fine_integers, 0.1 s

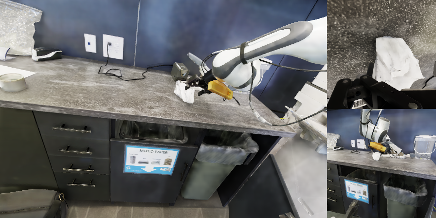R 789 0 69, 48 33 -81, -7 94 34, 88. Camera 121 341 391, 81 -25 -53, -18 -97 18
78891,-17,6863,287,25877,4718,8768

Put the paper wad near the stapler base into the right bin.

81218,750,4058,404,25685,4470,8820
